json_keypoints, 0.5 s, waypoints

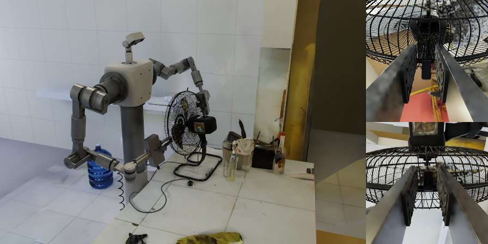R 269 -54 245, 35 92 18, 20 12 -97, 18. L 336 371 312, 16 -98 -8, 18 10 -98, 18. Camera 941 -1678 998, -32 88 -34, 94 34 0
{"right": {"points": [226.8, -164.0, 223.3, 265.0, -56.0, 263.7, 272.6, -51.5, 226.5]}, "left": {"points": [317.3, 489.4, 321.2, 339.2, 373.2, 293.7, 332.5, 369.3, 330.4]}}

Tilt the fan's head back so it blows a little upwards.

{"right": {"points": [227.8, -163.7, 221.8, 267.0, -55.7, 260.7, 274.1, -51.6, 225.6]}, "left": {"points": [318.3, 489.2, 321.6, 340.5, 373.2, 293.8, 333.9, 369.1, 328.5]}}
